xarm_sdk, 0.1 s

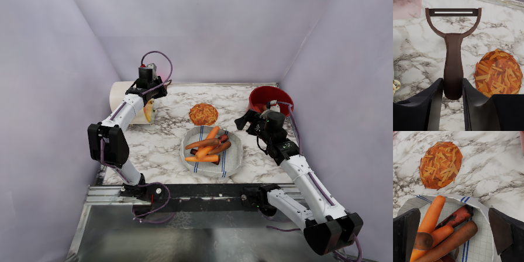R 309 -189 225, 87 27 -42, 8 -90 -42, 88. L 486 238 210, 81 -13 -57, 8 -94 33, 24. Camera -110 16 853, 49 3 -87, 7 -100 0
right.set_servo_cartesian([309.2, -189.0, 225.3, -134.6, -53.6, -33.9])
right.set_gripper_position(831)
left.set_servo_cartesian([486.5, 238.2, 209.5, 149.5, -48.8, 28.7])
left.set_gripper_position(227)

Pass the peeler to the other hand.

right.set_servo_cartesian([341.6, -133.1, 234.4, -113.8, -38.5, -49.1])
right.set_gripper_position(695)
left.set_servo_cartesian([473.1, 179.4, 233.9, 155.0, -53.0, 6.6])
left.set_gripper_position(0)
